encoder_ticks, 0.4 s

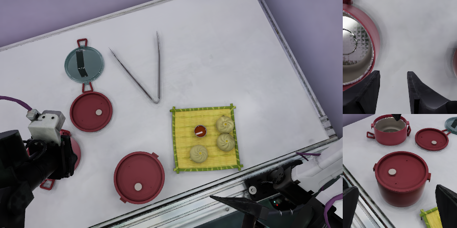R joints 121 47 30 18 72 -2, 30 -36 278, 66 75 0, 75 -66 1, 81. L joints -8 71 60 -50 10 14, 274 247 163, 45 -23 -86, -41 -91 2, 31. Camera 156 -4 755, 22 -8 -97, -34 -94 0
3420,2584,2388,2257,2866,2024,81,1959,2857,2735,1485,2158,2205,31

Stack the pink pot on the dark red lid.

3420,2584,2388,2257,2866,2024,81,2186,3004,2858,1500,2145,2208,42
